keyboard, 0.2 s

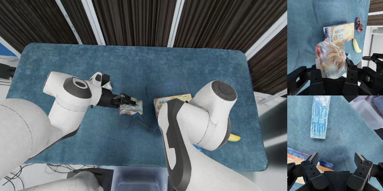R 146 706 134, -17 98 -11, -77 -20 -60, 75. L -70 691 232, 75 66 -2, 66 -75 0, 40. Camera 868, -1 93 37, 100 1 0

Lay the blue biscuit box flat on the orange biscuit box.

R> d32 f9 s21 k4 e3 l8 x1 L> x1
